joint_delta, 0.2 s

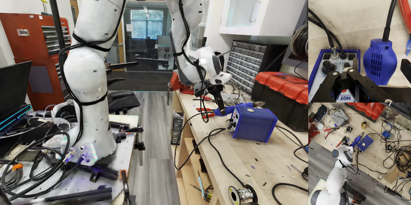R joints 23 23 -3 -124 -55 164 83, 591 218 84, 42 -10 -90, 21 98 -1, 74. Camera 209 -479 465, 2 90 -44, 100 -1 3

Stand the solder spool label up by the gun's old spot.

R482403533436565466435499
